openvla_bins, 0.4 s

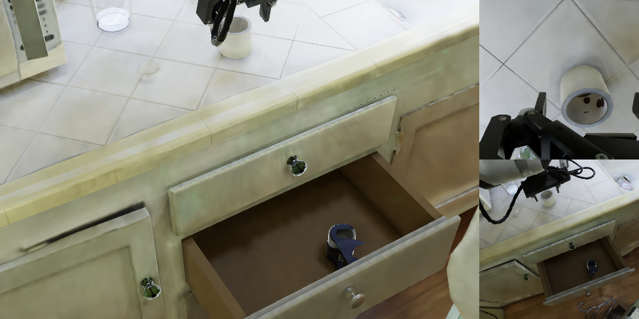R 0 -215 1160, -8 56 82, -86 37 -34, 88. Camera 757, 0 -68 -73

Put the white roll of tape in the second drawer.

127 132 136 128 128 128 254
